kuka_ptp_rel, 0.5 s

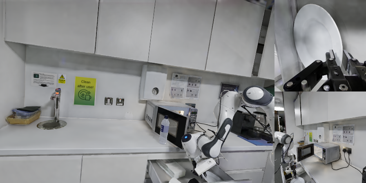R joints -14 26 35 -138 -50 124 81, 369 67 -140, -15 -54 -83, 26 79 -56, 19. Camera -114 973 488, 86 -51 -10, -50 -86 12

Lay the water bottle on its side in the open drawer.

PTP_REL {A1 0.86, A2 1.66, A3 -0.41, A4 1.07, A5 -0.91, A6 0.04, A7 1.12}
GRIP(31.5)
